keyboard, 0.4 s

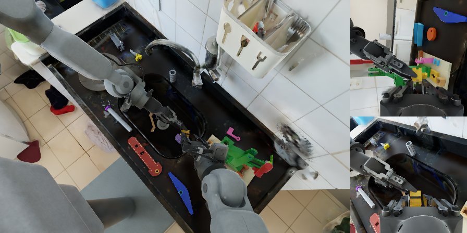R 42 750 203, -26 72 65, 94 34 0, 33. L 33 755 224, 78 39 -49, -34 92 19, 19. Camera 1080, 0 94 34, 100 0 0

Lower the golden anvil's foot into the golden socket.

R> a1 x33 L> x19
